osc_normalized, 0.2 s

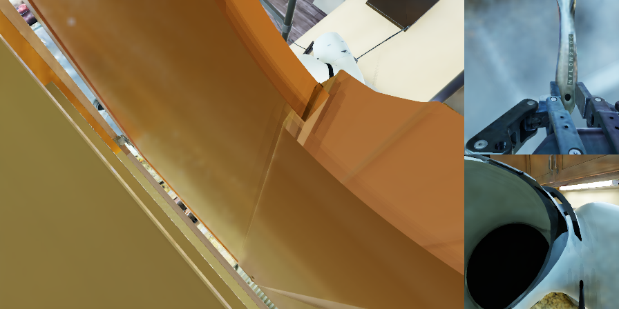R 507 -627 208, 16 -8 -98, -51 -86 -2, 23. Camera 705 218 1484, -25 -25 -93, -72 70 0

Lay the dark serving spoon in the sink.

[-0.050, 0.037, -0.139, 0.018, 0.077, 0.001, 1.00]
